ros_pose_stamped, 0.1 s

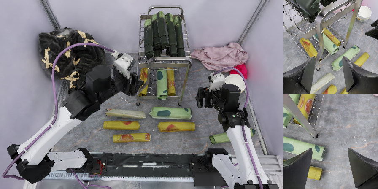R 284 -278 204, 84 19 -50, 21 -98 0, 70. L 261 46 389, 71 -66 -25, -67 -74 3, 52. Camera -158 12 962, 51 2 -86, 0 -100 -2
right_pose: {position: {x: 0.2843, y: -0.2785, z: 0.2045}, orientation: {x: -0.862, y: -0.093, z: -0.495, w: 0.054}}
right_gripper: {position: 0.0699}
left_pose: {position: {x: 0.2610, y: 0.0462, z: 0.3890}, orientation: {x: 0.740, y: -0.274, z: 0.568, w: 0.233}}
left_gripper: {position: 0.0515}

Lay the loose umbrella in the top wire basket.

right_pose: {position: {x: 0.2880, y: -0.2797, z: 0.2090}, orientation: {x: -0.858, y: -0.090, z: -0.503, w: 0.054}}
right_gripper: {position: 0.0705}
left_pose: {position: {x: 0.2625, y: 0.0669, z: 0.4128}, orientation: {x: 0.718, y: -0.266, z: 0.603, w: 0.224}}
left_gripper: {position: 0.0513}
